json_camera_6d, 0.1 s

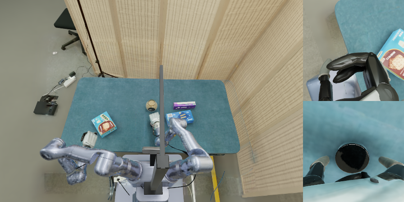R 20 179 1411, -2 52 85, -35 -80 48, 93, tips 2 77 130, -9 158 134, -17 81 89, -32 82 77, -48 77 69. L -431 273 1169, -35 39 85, 33 -80 50, 97, tips 15 71 135, 25 159 140, 39 80 103, 47 80 80, 66 76 77. Camera 1318, 3 -52 -85
{"right": {"position": [0.020, 0.179, 1.411], "rotation": [-0.936, 0.291, -0.199, -0.352, -0.802, 0.483], "gripper": 0.093, "thumb": [0.002, 0.077, 0.130], "index": [-0.009, 0.158, 0.134], "middle": [-0.017, 0.081, 0.089], "ring": [-0.032, 0.082, 0.077], "little": [-0.048, 0.077, 0.069]}, "left": {"position": [-0.431, 0.273, 1.169], "rotation": [-0.878, -0.454, -0.151, 0.327, -0.800, 0.503], "gripper": 0.097, "thumb": [0.015, 0.071, 0.135], "index": [0.025, 0.159, 0.140], "middle": [0.039, 0.080, 0.103], "ring": [0.047, 0.080, 0.080], "little": [0.066, 0.076, 0.077]}}

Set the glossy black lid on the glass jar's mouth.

{"right": {"position": [0.019, 0.183, 1.415], "rotation": [-0.935, 0.294, -0.200, -0.355, -0.799, 0.485], "gripper": 0.088, "thumb": [0.002, 0.077, 0.130], "index": [-0.008, 0.158, 0.134], "middle": [-0.017, 0.081, 0.089], "ring": [-0.032, 0.082, 0.077], "little": [-0.048, 0.077, 0.069]}, "left": {"position": [-0.431, 0.273, 1.169], "rotation": [-0.878, -0.454, -0.150, 0.328, -0.800, 0.503], "gripper": 0.103, "thumb": [0.015, 0.072, 0.135], "index": [0.026, 0.158, 0.140], "middle": [0.039, 0.080, 0.103], "ring": [0.047, 0.080, 0.080], "little": [0.066, 0.076, 0.077]}}
